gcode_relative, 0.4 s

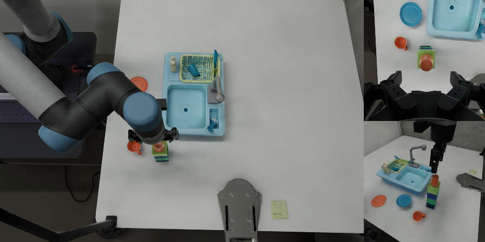R 507 -290 329, -1 0 -100, 100 7 -1, 85. Camera 594 -456 1095, -1 29 -96, 100 2 0

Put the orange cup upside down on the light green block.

M2
